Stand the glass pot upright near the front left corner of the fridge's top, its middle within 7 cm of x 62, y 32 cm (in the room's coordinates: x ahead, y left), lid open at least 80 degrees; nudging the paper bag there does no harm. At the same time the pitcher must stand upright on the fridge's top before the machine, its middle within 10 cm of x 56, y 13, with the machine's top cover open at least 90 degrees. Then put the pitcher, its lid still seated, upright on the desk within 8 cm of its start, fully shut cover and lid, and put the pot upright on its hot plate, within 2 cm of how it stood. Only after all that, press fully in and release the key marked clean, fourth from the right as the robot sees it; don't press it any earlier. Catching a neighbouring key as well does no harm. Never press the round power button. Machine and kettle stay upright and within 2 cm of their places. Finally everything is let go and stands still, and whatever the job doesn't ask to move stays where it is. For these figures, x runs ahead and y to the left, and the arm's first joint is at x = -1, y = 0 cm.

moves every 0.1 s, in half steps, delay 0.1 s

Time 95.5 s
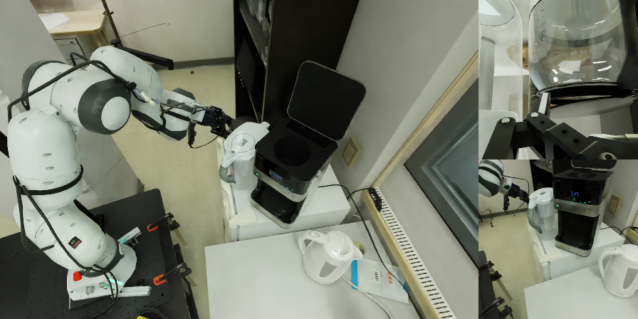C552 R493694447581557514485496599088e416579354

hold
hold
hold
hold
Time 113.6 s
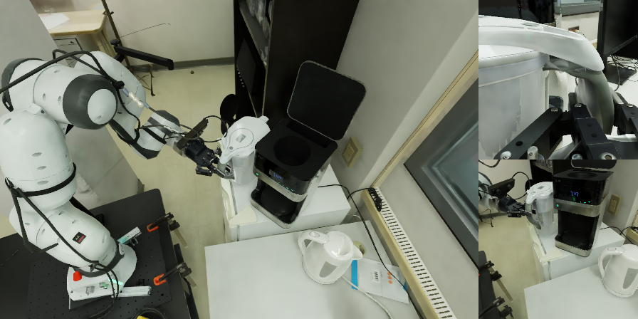C552 R489680375580509440440503420026e410576352

R496482493
R497490496
hold
hold
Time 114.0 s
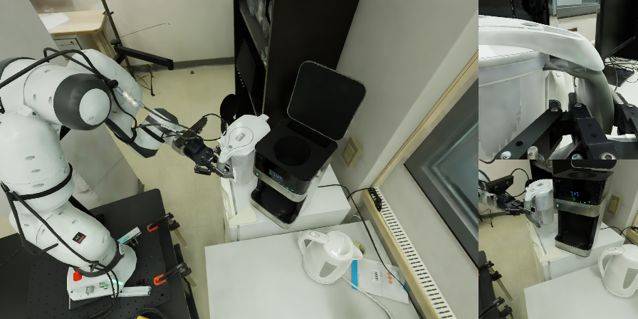C552 R489678374579509440439503421026e409574350

R501502504
R501504504
R501504504
R502506502
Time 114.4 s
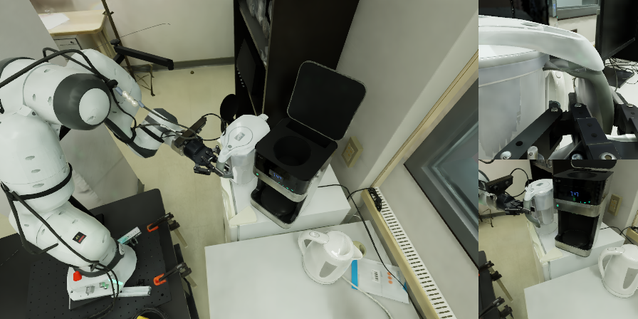C552 R488678374580508440440503420026e408574350

R502506502
R504506501
R502504502
R503502504
R503500505
R503500505
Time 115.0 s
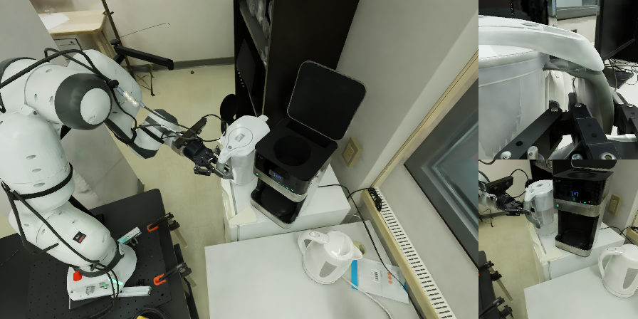C552 R488678374579508440439503420026e409574351

R503500504
hold
hold
hold
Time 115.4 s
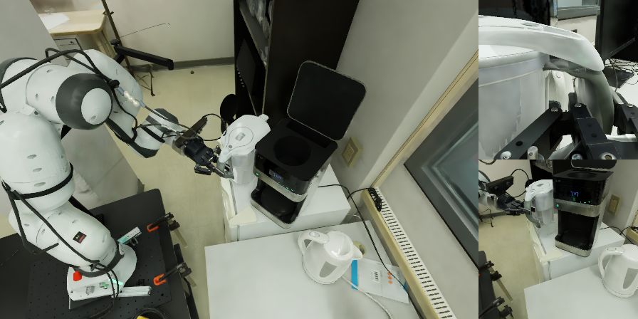C552 R489678374579508440439503421026e408575351

hold
R489496494
R480490490
R462482481
R446474474
R434468464502500500490
R426462456
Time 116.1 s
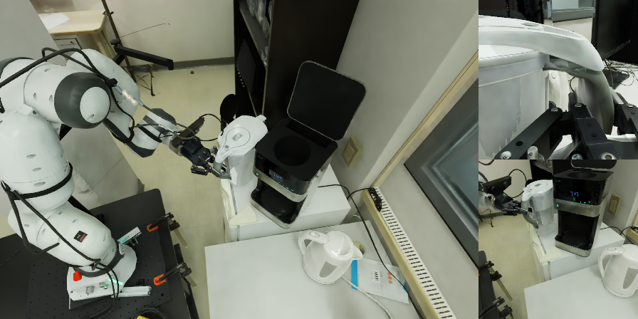C552 R485677373578507438438502421026e407574351

R423460444504500501490
R422460434504502501490
R423462424
R426466417504504499490
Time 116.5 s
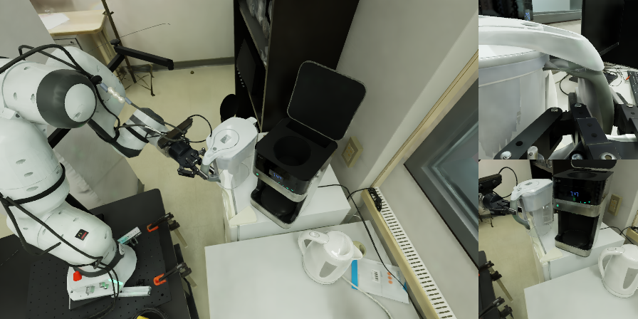C552 R474674367577507436436501423026e402570346

R443472430
R447474427506504499490
R445476421506504499490
R453478430505504497490
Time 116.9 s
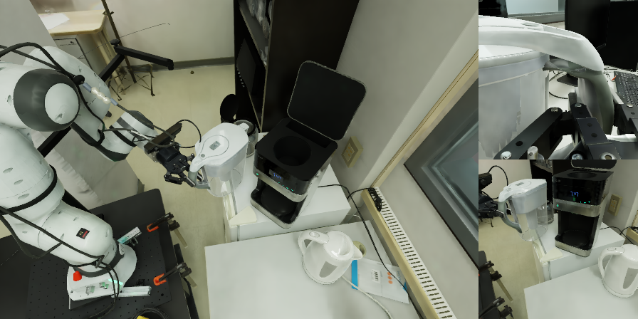C552 R464671357574507433433500426026e398567338

R452478424505506497490
R451478418505510497490
R461480428504510497490
R462482422504512497490
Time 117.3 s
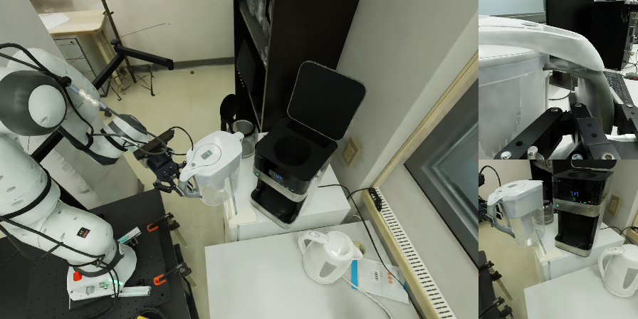C552 R457670347570507429428500430026e395565333

R461484416505516497490
R467484425505514497490
R469486418505516495490
R472488410505520495490
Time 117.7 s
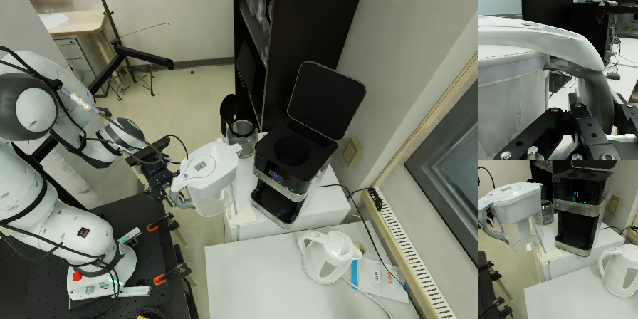C552 R453670339564507423423500436026e394563330

R478490421505518497490
R491494414505522497490
R500496406505524497490
R514502399505526497490
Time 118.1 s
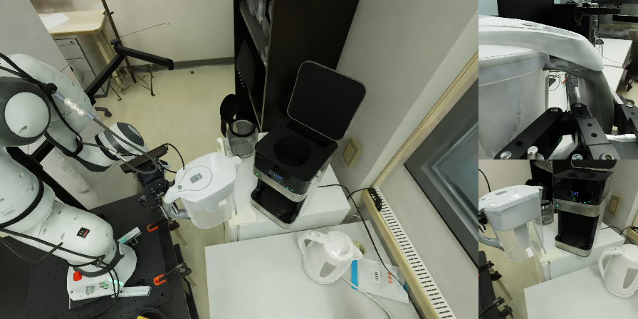C552 R449669327555506417417500445026e394563326

R524506395505524497490
R542512402507520496490
R560520412507512496490
R574524424509506496490
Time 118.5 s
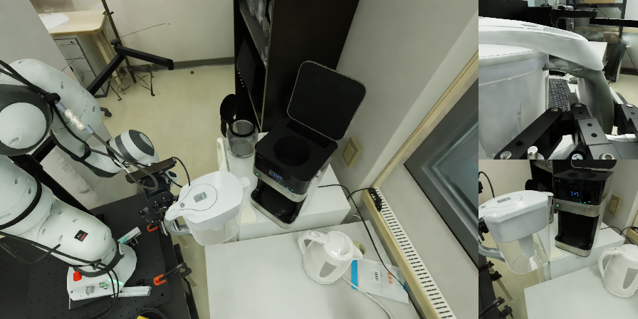C552 R454670314544505410410500456026e397562324

R580528431510502498490
R565526448508500498490
R565528450506498499490
R572530453504496499490
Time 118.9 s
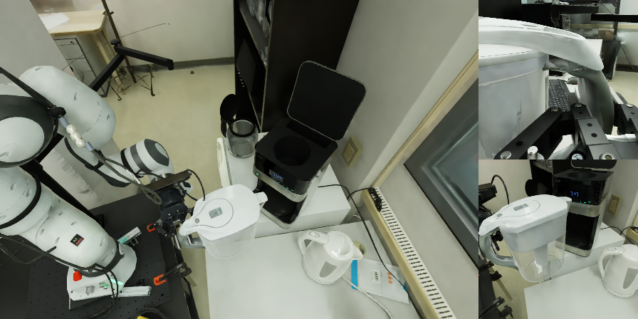C552 R464672306541506409409502459026e401563323

R563530459504496499490
R567536456
R573540455506496499490
R564536465506496499490
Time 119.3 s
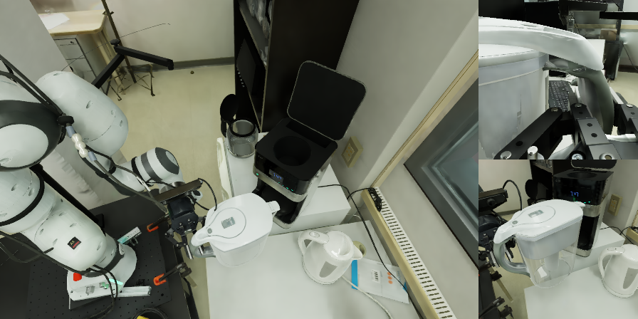C552 R472674300542506410409501458026e404563324

R567542460504494499490
R569548460504492499490
R558546466504492499490
R558552462506492499490
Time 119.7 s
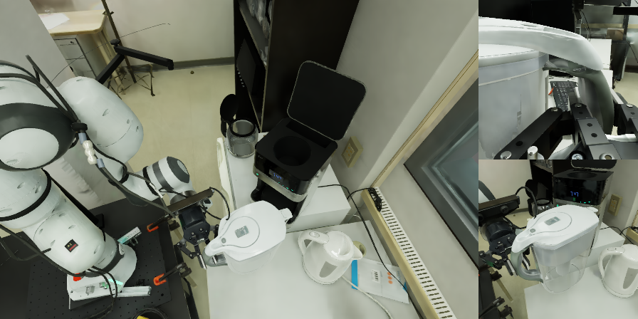C552 R481678295544506410410502456026e410565326

R561560459506490501490
R552554465506492501490
R551560461506490501490
R555568458506488501490
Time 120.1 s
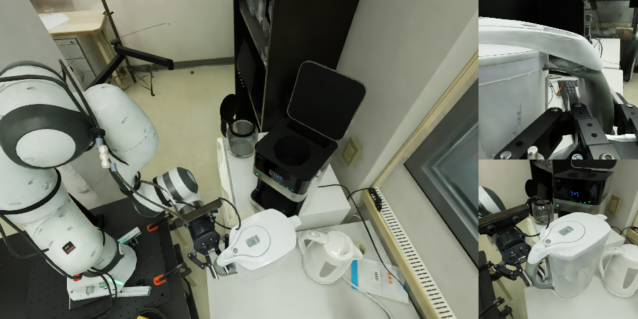C552 R489683290548505412412502452026e417568330

R544562467506490501490
R545570462507490503490
R547576460507488503490
R538566468507490503490
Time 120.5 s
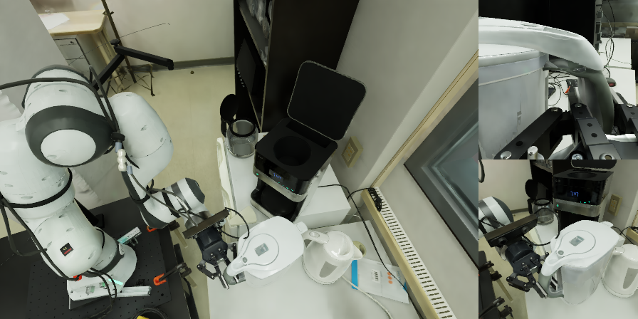C552 R497691285553505415415502447026e425573334

R532572467507490503490
R527574472507490505490
R522568479507492505490
R515566483507494505490
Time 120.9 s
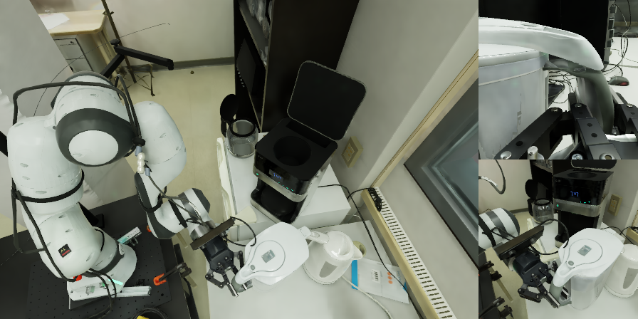C552 R503698282557504418418502443026e432578338

R509564486507496505490
R506562489507496505490
R502558487507496505490
R498548488509498504490
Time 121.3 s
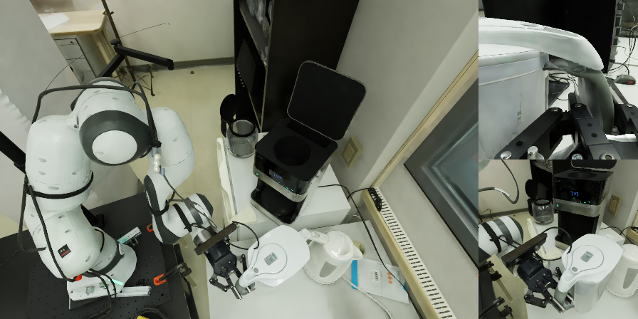C552 R505702281559503419419501441026e436583342

R496544489509498506490
R494542491509500506490
R494542491509500506490
R492544491509500506490
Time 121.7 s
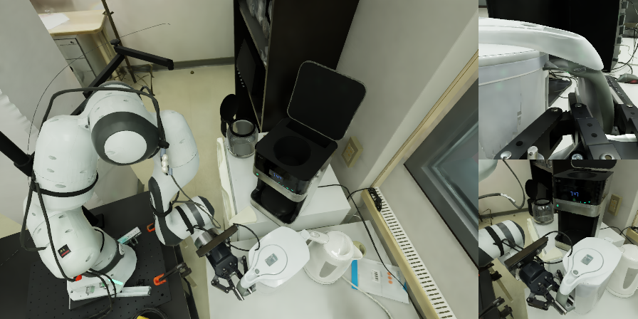C552 R506705281560503420420500440026e439586344

R492546489509500506490
R490542490509500506490
R488536490511500504490
R488532492511500504490
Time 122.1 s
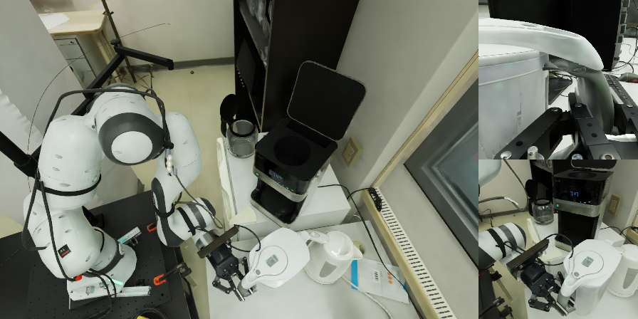C552 R506708281561503420420500439026e440588345

R486528493511500506490
R486526493511500506490
R486526493511500506490
R486520491509502504490
